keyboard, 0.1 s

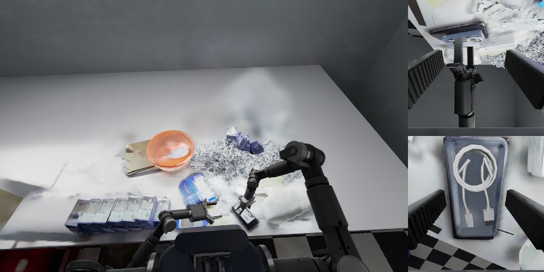R 232 1246 511, 0 100 0, 81 0 59, 73. L 76 1175 490, 84 47 29, -32 -2 95, 74. Camera 1280, -1 74 67, 100 1 0

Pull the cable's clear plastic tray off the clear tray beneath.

L> d3 r1 s1 q1 l2
